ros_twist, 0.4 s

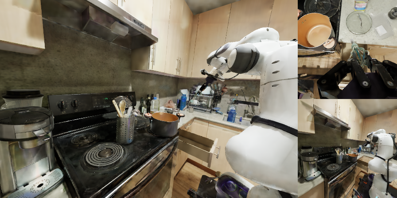R 624 336 894, -1 53 -85, 100 2 0, 26. Camera -376 149 967, 80 58 -17, 59 -80 6

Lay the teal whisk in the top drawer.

twist: {linear: {x: 0.041, y: -0.009, z: -0.132}, angular: {x: 0.00, y: 0.01, z: -0.09}}
gripper: {position: 0.000}
